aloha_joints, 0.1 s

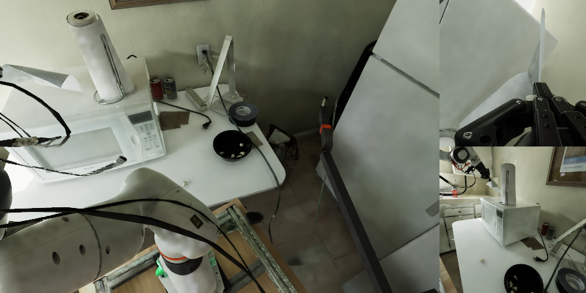R joints -69 -55 75 -110 51 134 72, 627 276 491, 69 -6 -72, 71 26 65, 2. Camera -275 27 862, 58 -34 -74, -51 -86 0
[-1.201, -0.956, 1.304, -1.924, 0.884, 2.346, 1.252, 0.03]

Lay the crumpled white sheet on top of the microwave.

[-1.345, -1.028, 1.425, -1.870, 0.946, 2.499, 1.339, 0.00]
